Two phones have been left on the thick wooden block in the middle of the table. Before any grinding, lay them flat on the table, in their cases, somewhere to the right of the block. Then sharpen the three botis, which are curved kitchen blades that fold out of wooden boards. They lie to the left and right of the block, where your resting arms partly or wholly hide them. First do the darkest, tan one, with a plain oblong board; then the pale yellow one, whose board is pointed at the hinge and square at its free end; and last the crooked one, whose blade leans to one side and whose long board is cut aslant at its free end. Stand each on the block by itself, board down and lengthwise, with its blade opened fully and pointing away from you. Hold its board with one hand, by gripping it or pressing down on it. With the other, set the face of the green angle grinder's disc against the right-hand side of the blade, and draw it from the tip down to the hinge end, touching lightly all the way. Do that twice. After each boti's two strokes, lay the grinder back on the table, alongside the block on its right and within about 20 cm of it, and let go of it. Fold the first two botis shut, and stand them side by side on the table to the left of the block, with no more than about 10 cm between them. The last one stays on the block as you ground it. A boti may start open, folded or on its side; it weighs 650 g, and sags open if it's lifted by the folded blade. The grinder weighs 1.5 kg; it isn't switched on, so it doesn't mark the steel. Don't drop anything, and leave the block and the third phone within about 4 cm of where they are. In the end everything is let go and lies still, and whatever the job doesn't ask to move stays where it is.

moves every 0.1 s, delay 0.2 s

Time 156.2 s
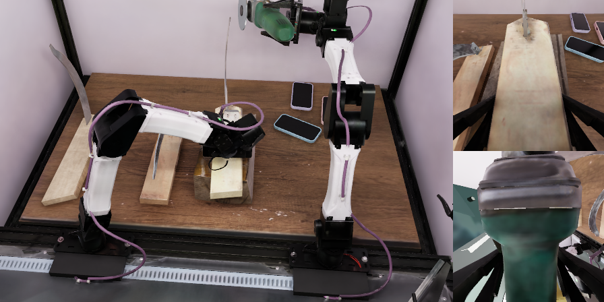C544 R526653525401501517496595470065 L504735492502567574600500497084

R501509508497501500490 L499500500500500501460
R501507506 L499502500
R501506504 L500503500
R500504503 L499503500
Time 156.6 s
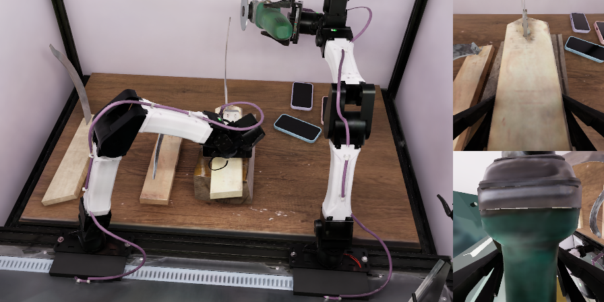C544 R527655527402501521494594467065 L504735492502567574600500497084

L499503500
R500497498 L500503500
R500493496503499500490 L499503500
R500495495503499500490 L500503500
